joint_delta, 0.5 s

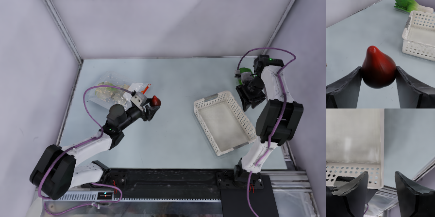R joints -10 106 94 -78 -5 -31, 308 -365 143, 2 8 -100, 35 -93 -7, 41. L joints -30 68 24 42 17 2, 298 74 198, 68 -73 -3, -73 -68 -1, 49. Camera -171 9 958, 50 3 -86, 1 -100 -3

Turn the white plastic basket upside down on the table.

R500500500500500500499 L501507499499501497494
